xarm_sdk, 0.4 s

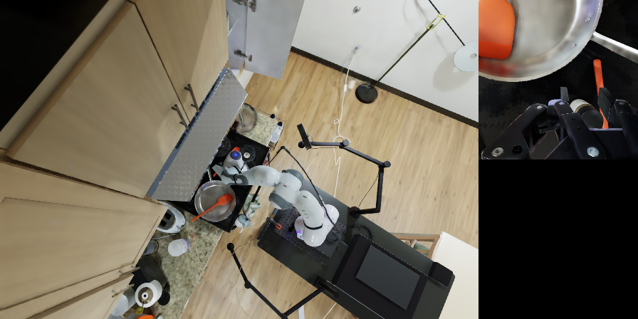R 675 12 212, 15 28 -95, 96 -26 8, 40. Camera 377 250 1961, 14 -22 -97, -83 -55 0
arm.set_servo_cartesian([674.9, 12.2, 212.0, 175.2, -18.0, 76.2])
arm.set_gripper_position(384)

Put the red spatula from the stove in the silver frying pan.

arm.set_servo_cartesian([707.7, -50.5, 194.0, 177.4, -16.2, 80.9])
arm.set_gripper_position(381)
